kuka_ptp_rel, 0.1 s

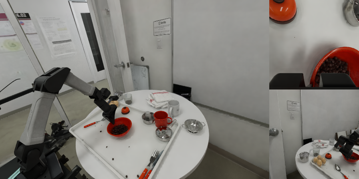R joints 18 129 78 -24 23 10, 403 69 52, 35 -30 -89, 3 -94 33, 3. Camera 135 -518 575, 59 68 -44, 69 -70 -15

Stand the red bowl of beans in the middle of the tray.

PTP_REL {A1 0.02, A2 -0.02, A3 -0.06, A4 0.01, A5 0.01, A6 0.05}
GRIP(0.0)
